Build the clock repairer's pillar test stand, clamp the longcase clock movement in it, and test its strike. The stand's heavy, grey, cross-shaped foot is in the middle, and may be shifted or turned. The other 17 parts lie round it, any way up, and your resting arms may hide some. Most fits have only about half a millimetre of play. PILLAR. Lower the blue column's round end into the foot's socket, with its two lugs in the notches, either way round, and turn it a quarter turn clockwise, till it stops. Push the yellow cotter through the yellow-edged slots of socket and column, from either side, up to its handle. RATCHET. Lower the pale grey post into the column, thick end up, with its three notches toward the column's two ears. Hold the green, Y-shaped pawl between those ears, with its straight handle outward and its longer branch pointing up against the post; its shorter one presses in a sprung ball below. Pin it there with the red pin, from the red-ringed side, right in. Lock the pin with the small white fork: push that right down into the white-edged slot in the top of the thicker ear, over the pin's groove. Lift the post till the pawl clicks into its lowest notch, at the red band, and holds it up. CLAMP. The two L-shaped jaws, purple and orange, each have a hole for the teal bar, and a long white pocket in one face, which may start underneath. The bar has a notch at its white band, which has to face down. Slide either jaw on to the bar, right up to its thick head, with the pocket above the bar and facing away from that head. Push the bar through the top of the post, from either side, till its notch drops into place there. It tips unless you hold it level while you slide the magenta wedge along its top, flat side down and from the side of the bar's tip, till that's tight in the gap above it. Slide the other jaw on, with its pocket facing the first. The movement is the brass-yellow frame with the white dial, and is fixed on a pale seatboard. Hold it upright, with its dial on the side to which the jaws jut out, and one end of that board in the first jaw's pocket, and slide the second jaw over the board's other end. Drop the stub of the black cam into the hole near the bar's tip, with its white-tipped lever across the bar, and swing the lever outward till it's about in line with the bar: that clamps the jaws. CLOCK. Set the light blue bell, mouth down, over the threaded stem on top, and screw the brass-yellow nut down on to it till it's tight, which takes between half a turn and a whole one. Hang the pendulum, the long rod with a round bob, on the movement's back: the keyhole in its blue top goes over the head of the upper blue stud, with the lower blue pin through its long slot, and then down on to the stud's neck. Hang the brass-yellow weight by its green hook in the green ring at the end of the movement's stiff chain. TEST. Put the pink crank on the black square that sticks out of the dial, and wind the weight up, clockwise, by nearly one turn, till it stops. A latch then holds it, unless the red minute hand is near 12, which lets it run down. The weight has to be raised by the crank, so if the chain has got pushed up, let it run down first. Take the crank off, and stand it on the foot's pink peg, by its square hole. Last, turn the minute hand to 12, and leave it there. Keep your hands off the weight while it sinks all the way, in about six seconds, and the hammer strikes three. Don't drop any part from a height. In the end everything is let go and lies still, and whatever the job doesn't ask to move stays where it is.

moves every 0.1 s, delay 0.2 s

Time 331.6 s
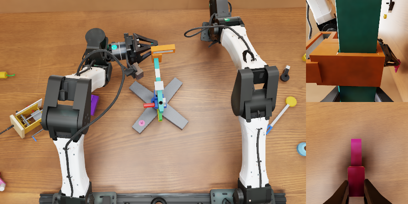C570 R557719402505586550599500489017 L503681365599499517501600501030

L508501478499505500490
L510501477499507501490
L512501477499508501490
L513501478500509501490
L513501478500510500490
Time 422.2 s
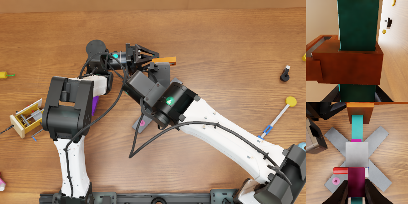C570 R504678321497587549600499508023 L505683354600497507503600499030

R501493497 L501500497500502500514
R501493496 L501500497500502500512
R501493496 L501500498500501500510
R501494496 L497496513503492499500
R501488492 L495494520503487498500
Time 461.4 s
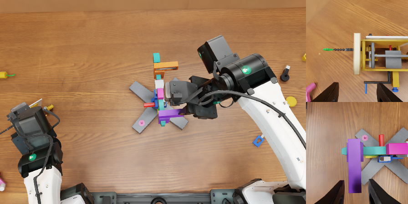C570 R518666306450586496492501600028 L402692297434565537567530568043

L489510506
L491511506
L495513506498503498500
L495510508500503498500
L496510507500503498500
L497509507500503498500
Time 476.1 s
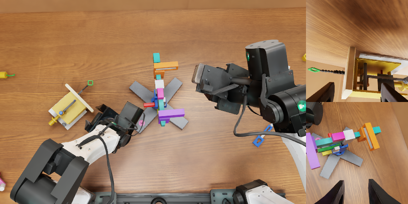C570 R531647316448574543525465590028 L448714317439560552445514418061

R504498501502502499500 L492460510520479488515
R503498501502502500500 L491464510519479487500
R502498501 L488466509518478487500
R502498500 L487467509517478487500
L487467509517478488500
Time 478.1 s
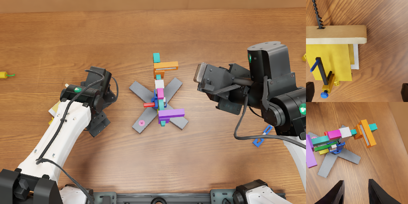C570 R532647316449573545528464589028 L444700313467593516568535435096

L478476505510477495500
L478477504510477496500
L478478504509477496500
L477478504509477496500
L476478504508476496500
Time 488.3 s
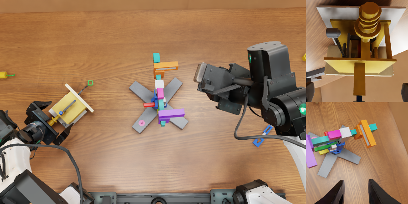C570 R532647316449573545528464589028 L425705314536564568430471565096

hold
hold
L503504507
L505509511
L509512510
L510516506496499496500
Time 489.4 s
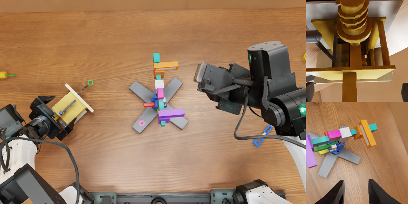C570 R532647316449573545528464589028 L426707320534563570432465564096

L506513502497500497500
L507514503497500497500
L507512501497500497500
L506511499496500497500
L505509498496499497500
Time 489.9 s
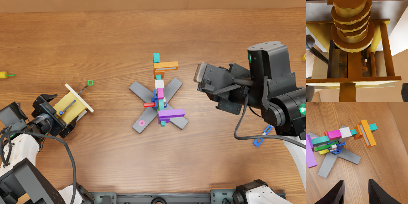C570 R532647316449573545528464589028 L427709322534563570432465564096

L504508499497500497500
L504508499497500497500
L503508499497500498500
L503505499
L501503499
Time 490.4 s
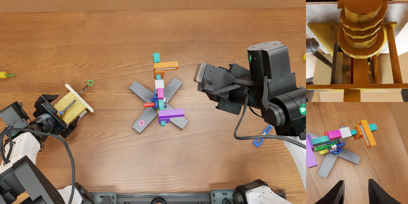C570 R532647316449573545528464589028 L428711322535564569431468565096

L501502499
hold
hold
hold
hold
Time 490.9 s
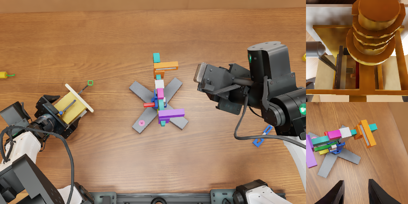C570 R532647316449573545528464589028 L428711322535565568431469565096

L500500500500500500460
L500500500500500500460
L500500500500500500460
L500500500500500500460
L500500500500500500460
L500494500
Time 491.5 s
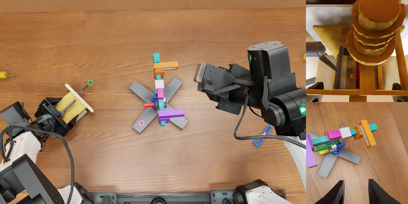C570 R532647316449573545528464589028 L428712322535565568431469565076

L501488499
L500482500
L499476502
L496477506
L494478509505500502490
L494478511506501503490
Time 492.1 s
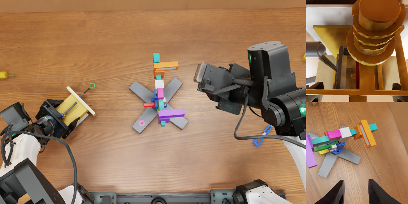C570 R532647316449573545528464589028 L430711319536567564430475566076

L495479511506501502490
L495479510506501502490
L495480510506501502490
L497482509506501502490
L499489505504501501490
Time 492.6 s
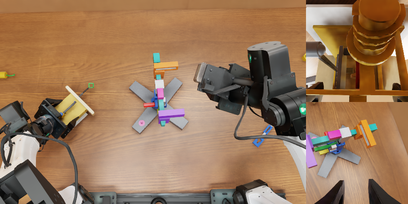C570 R532647316449573545528464589028 L429709320536568565430474566076

L501494502
L501497501
L501498501
hold
hold
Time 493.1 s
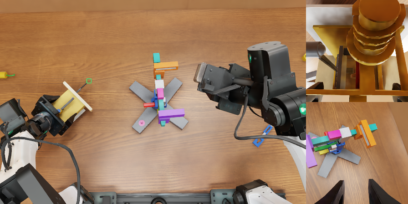C570 R532647316449573545528464589028 L428706321535565567430470565076

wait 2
L503489501502506504490
L505477501504511508490
L507469503508517513490
L509467504511520516490
L511470503511522516490
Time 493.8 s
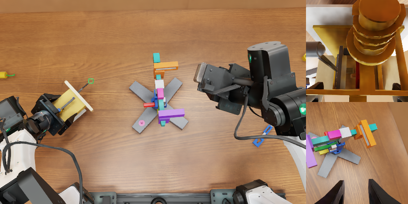C570 R532647316449573545528464589028 L430703321537566565433471568076

L513472502511523516490
L513472502512523516490
L513471502513523516490
L514472502513523516490
L515472503513523516490
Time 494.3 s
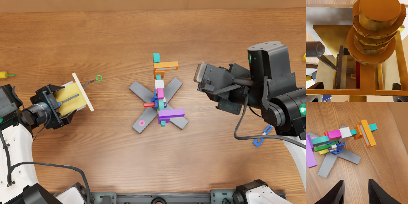C570 R532647316449573545528464589028 L435689321544566561461453579076

L516474503513523515490
L516474503513523515490
L517475502513523515490
L517475503514523514490
L517476503514522514490
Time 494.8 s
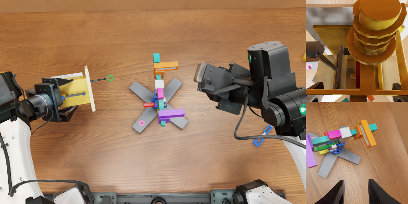C570 R532647316449573545528464589028 L442677322550566556493439579076

L518477503514522514490
L519479502514522513490
L518480502514522513490
L518481503513522513490
L518481504513522513490
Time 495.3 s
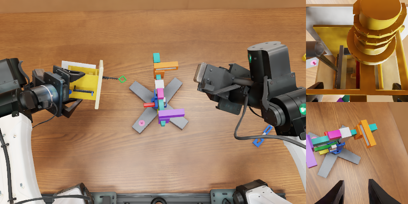C570 R532647316449573545528464589028 L451666323555565552523428566076

L518485505513522512490
L517489506512522512490
L518491506512522512490
L518491506513522512490
L518492506513521511490
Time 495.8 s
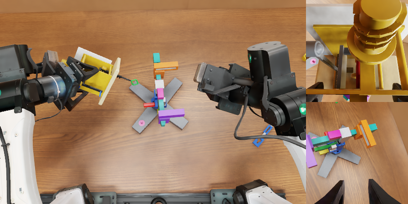C570 R532647316449573545528464589028 L460655323561565546549424543076

L518493506513521511490
L518494507513521511490
L518495507514521511490
L517496507514521511490
L517498507514521511490
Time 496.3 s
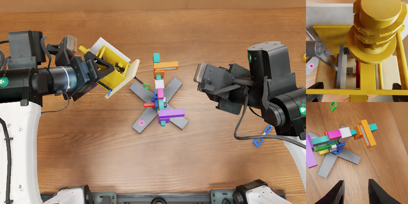C570 R532647316449573545528464589028 L469649323566564540564425516076

L517499508514521511490
L517500508514521510490
L517501508515521510490
L517502508515521510490
L518504507515521509490
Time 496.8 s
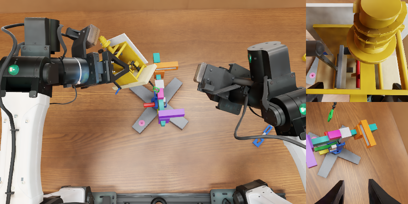C570 R532647316449573545528464589028 L479643324570564532571432481076

L517505508515521509490
L517507508515521509490
L517507509516521508490
L516509508516522508490
L516510508516522508490
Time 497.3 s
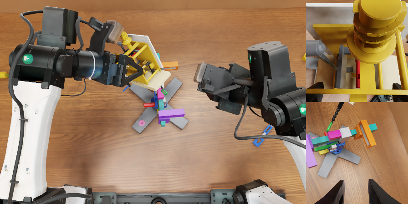C570 R532647316449573545528464589028 L487641324572564526567445450076

L516511508516522507490
L516512507516522506490
L515514507516522506490
L516515507516522505490
L515516507516523505490
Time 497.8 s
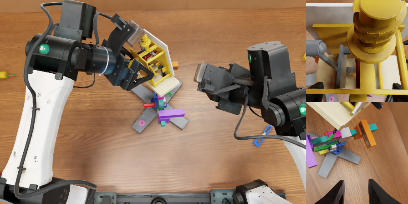C570 R532647316449573545528464589028 L494641325574565519553462424076

L515516507517523504490
L515518507517523503490
L515519506517523503490
L514522506516523502490
L512524506514521502490
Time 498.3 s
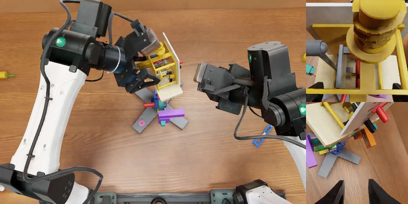C570 R532647316449573545528464589028 L500644325574566512534479408076

L509524506511517501490
L506525505506512501490
L504526503502508501490
L504526503500506501490
L503526502499505500490
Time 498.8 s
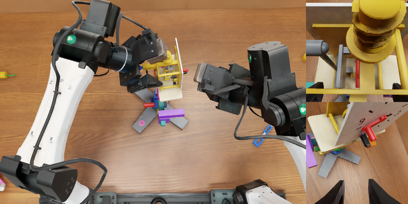C570 R532647316449573545528464589028 L503648326575565508512499401076

L503525501499504500490
L503523500498503500490
L502517500498503500490
L501512499498503500490
L501511499
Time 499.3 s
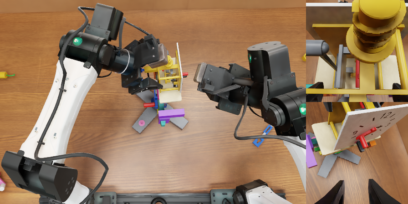C570 R532647316449573545528464589028 L504653327575566507509500400076

L501511500
L501511500
L501511500
L501510500
L500508501
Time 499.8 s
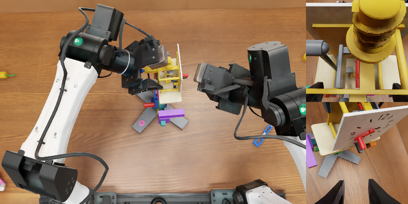C570 R532647316449573545528464589028 L504654326576565506507501400076

L500504501
hold
hold
hold
L500505500501498501490
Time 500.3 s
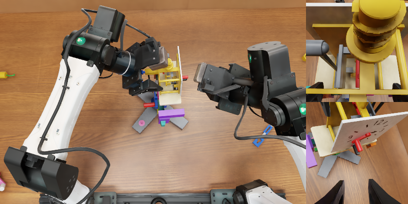C570 R532647316449573545528464589028 L505656326575566504506498400076

L500510499
L499508497501498502490
L498505494500497502490
L498507495499497503490
L499509496499497503490
L498511497498497503490
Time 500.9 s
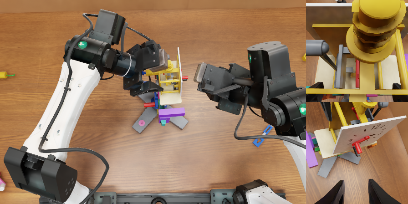C570 R532647316449573545528464589028 L505659327576564506506502400076

L497513498497497504490
L497513498496497504490
L497513498496497504490
L497513498495497504490
L497513498495497504490
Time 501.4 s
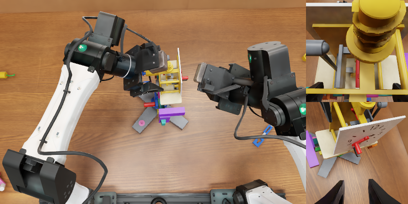C570 R532647316449573545528464589028 L505659327577564507506504400076

L497513498495497504490
L497513498495497504490
L497512498495497504490
L497512498495497504490
L498511500496497504490
L498511500496497504490
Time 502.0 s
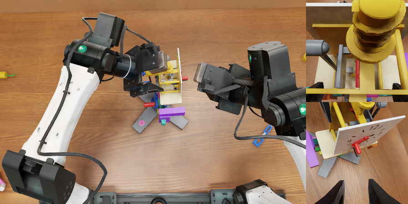C570 R532647316449573545528464589028 L505659327577563508506505400076

L498511500496497504490
L498511500496498504490
L498511500496498504490
L498511500496498504490
L498511500497498504490
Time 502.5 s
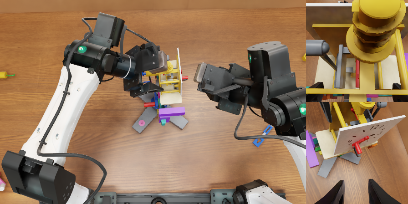C570 R532647316449573545528464589028 L505659327577563508507504400076

L498511500497498504490
L498511499496498504490
L498511500496498504490
L499507501497499503490
L500503502498500501490
L500504503498500502490
L500506504498500503490
L500507505497500504490
L500508506497500504490
L499510507498500505490
L499512508498500505490
L499512508498499505490
L499512507499499505490
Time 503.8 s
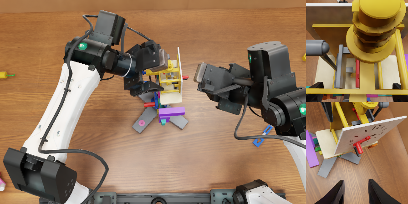C570 R532647316449573545528464589028 L505659328576564507507502400076

L499512507499500505490
L499512507499500505490
L499512507499500504490
L499512506500500504490
L499512506500500504490
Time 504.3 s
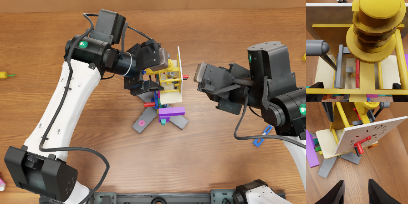C570 R532647316449573545528464589028 L505659328576564506507501400076

L499512506499499505490
L498513506499499505490
L499512506499500505490
L499512506499500504490
L499512506500500504490
L499512506500500504490
L499508504500500503490
L500503501500500501490
L500504502
L499505502
L499506502
L499507502
L499508503
L499509503
L499510503500500502490
L498511504500499503490
L498511504499499503490
L498512504499499504490
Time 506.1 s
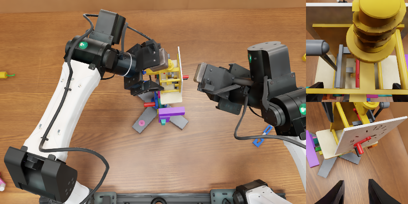C570 R532647316449573545528464589028 L505659328576564506507502400076

L498513505499499504490
L497514505499499504490
L497515505499499504490
L497516505499499504490
L497516506499499504490
L496517506498499504490
L496518507498499504490
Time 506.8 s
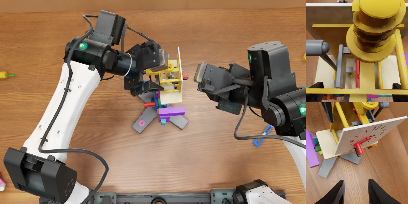C570 R532647316449573545528464589028 L505659328577564507507502400076

L495518507498499504490
L496517507498499504490
L496517506498499505490
L496516506498499505490
L496515506498499505490
L497515507498499504490
L497514508498499504490
L497514507498499504490
L497514508499499504490
L497514508499499504490
L497514507498499504490
L496515507498499505490
L497514507498499504490
L497514508499499504490
L497514508499499504490
L497514507498499504490
L497515507498499504490
L497514507498499504490
R501500500499503507478 L499503504497499503490
R502500499498505514478 L501492501496500502490
R502503498496507520493 L501489501496500502490
R500505497495506523500 L501487501497499502490
R498510498493505525500 L501485499
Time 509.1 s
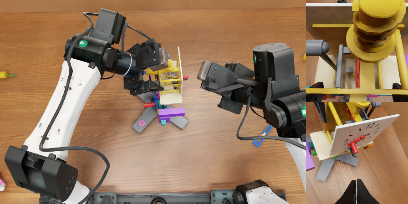C570 R533647318446569549534465587002 L505658327576565505507499400076

R496514498491504526500 L501483497
R495517499489502526500 L501484499
R494518500489501527500 L501485502503500498490
R493521502488500527500 L502486502504501498490
R492524501487499527500 L502486503504501498490
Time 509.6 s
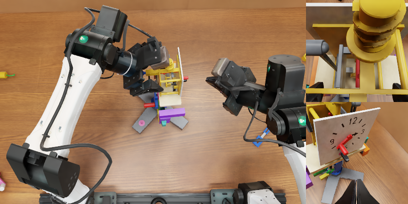C570 R534651321432551552550481584002 L505657326574568502508494401076

R491527502486497527500 L502486503504501498490
R490530503484496527500 L502486503504501498490
R489535505482494526500 L502486503505501497490
R489539506479493524500 L502487503505501497490
R488539506478492522500 L502488502505501497490
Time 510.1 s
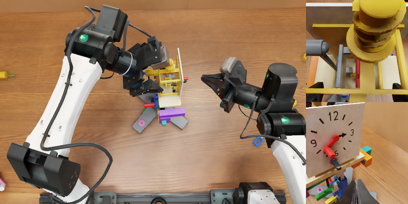C570 R532659326418529550552501585002 L505657326573568501508492401076

R487537505479491521500 L501490501504501498490
R486537504478490519500 L501493500503501498490
R485538504477489518500 L501494499502501498490
R481537504476487516500 L501495499
R479536504474486515500 L500496499
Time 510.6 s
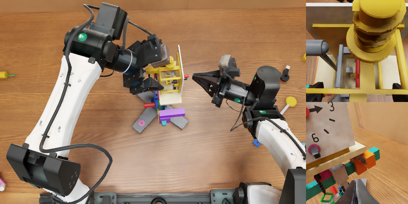C570 R528670333409510539541523589002 L505655326574568503508495400076

R482527499478489510500 L500496499
R481520500479489508500 L500497499
R480511503486489507500 L499497499
R481510505488491505500 L499498499
R482509503489494503500 L499498499
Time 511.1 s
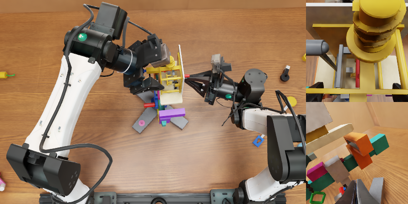C570 R523680335403501526524545586002 L505655326574567502508495400076

R482502502495497502500 L499498500
R482500503498498501500 L499498499
R487502504
R489502506
R489503507
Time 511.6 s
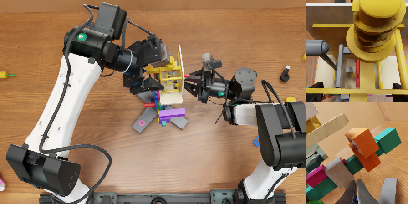C570 R517682335402500518515553584002 L505655326575567502507496400076

R487502507
R487503507
R489503507
R491504507
R494503507
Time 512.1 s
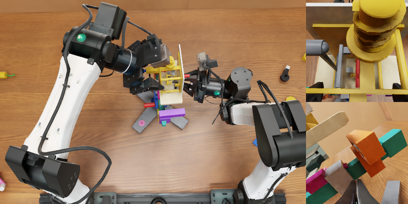C570 R514682335402500517515552584002 L505654326575566503507496400076

R495503507
R495503506
R495503506
R496503504
R498502503
